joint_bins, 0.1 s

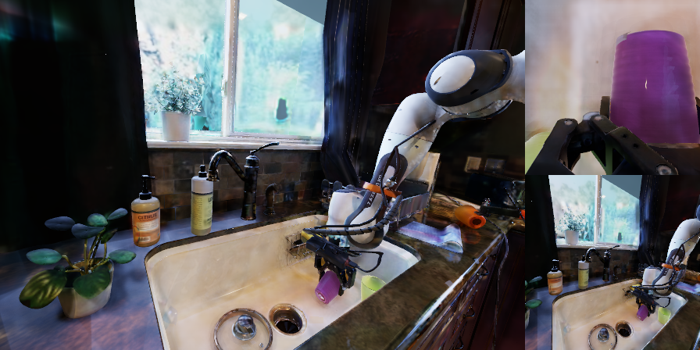R joints -9 48 7 -123 -22 169 99, 509 24 -186, -3 4 -100, 99 12 -3, 73. Camera 122 604 324, 81 -54 -20, -54 -84 7

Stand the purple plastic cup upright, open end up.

152 127 109 127 124 124 142 97
